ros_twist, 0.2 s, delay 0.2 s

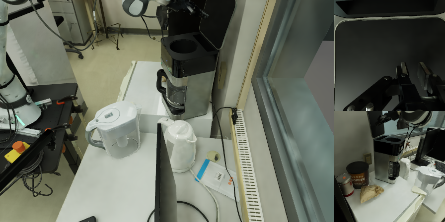R 865 70 584, 86 8 -51, -11 99 -2, 22. Camera 626 -846 967, 7 70 -71, 100 -10 0

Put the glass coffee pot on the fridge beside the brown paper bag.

twist: {linear: {x: -0.137, y: -0.042, z: -0.026}, angular: {x: -0.07, y: 0.27, z: 0.23}}
gripper: {position: 0.035}
